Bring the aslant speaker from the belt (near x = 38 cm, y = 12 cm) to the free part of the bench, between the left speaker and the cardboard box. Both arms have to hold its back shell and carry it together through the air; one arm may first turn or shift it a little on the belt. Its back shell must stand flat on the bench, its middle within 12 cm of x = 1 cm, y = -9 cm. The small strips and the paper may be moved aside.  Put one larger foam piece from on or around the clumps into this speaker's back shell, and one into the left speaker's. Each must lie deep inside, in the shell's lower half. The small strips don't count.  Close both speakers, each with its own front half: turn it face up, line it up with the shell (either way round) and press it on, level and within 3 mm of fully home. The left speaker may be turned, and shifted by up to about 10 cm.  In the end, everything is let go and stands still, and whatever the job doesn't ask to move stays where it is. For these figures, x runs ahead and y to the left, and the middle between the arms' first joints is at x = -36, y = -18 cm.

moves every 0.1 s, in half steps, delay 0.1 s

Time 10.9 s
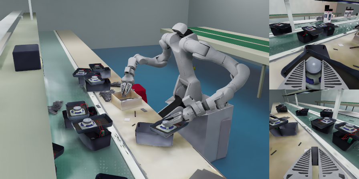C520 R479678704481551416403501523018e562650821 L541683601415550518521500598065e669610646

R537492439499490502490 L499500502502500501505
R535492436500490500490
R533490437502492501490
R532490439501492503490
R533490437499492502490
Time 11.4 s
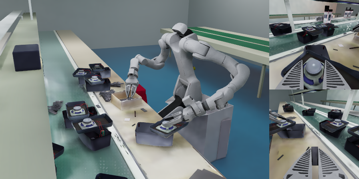C520 R490677689488552415401501514018e556653816 L541683601415550518521500598068e669610646

R533490437499492502490
R533488437499490502490
R532488435499490502490
R532488435499492502490
R531488437499492502490 L510474501492500504500
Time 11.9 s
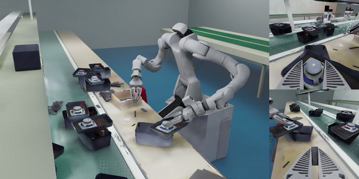C520 R499676675495552415400501506018e550656808 L541683601415550518521499598068e670609647

R533488437499492502490 L518448502485498507500
R531490437499492502490 L525438502480496508500
R532490435500492500490 L529462508478494507500
R532490435500492500490 L533484516476492506500
R532490435499492502490 L533492520476492506500
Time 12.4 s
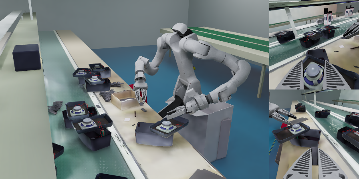C520 R511675658503553415400501497018e542659795 L546672604412546509518517597068e675606660

R532492435499492502490 L535494521475492506500
R534490436500490500490 L535494521474492508500
R534490436500490500490 L533494520476492508500
R517492459 L538494524469490508500
R502494484 L544494531465488509500
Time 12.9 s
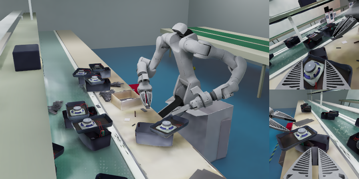C520 R519673645509553416401501490018e538660784 L554671610409541495512537592068e677605679

L546494533463488508500
L544498531464486506500e481478589
L541500529463486502500e478474581
Re491496507 L543504534464486500500
Re488496509 L537504534464484500500
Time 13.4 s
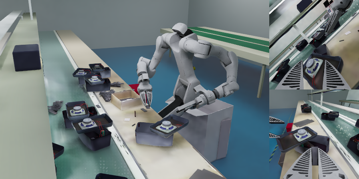C520 R519673643509553415401500490018e537660782 L564670619409532475502566575068e672601702

L533502533464484500500e501434526
R504500499 L540504536463486495500e515420505
R504498499 L542508538462486495500
L539512535460484492500
L537516528462482493500e500470506
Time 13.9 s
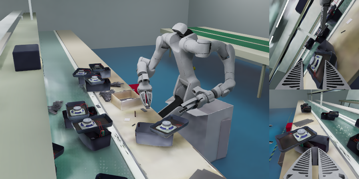C520 R518673644509553416401500490018e536659783 L570672628413521456495586551068e670592711

L530524517463482491500e499496502
L521534512464482489500
L509540503468484489500
Re488496509 L499542496474486491500e490554499
Re488496509 L496536494477488492500e495552490
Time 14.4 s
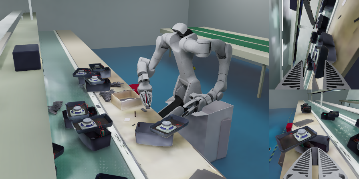C520 R519673643509553415401501490018e535659783 L575681633423512437498598521068e668595713

R494500500 L493528495481490493500
L493520495484494497500
L493516495488494498500e503534480
L495512496491496497500e511526470
L498508495491498497500
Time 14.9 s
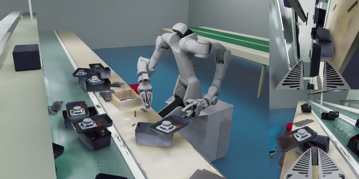C520 R518673643509553415401500490018e534659784 L574687633427508432501599510068e667604711

L498506495492496499500
Re488496509 L494506498492496499500e505522474
Re488494511 L494506498492498497500e511522464
R496502501 L498506495492498497500
L497502497
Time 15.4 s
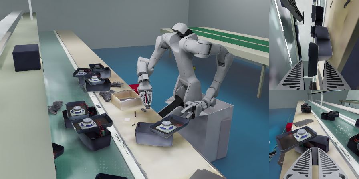C520 R518673643509553415401500490018e533658785 L574690633429506430503600505068e668609706

L496498499e501508490
L499494497e504504489
L499494496
L501494496
L501494496
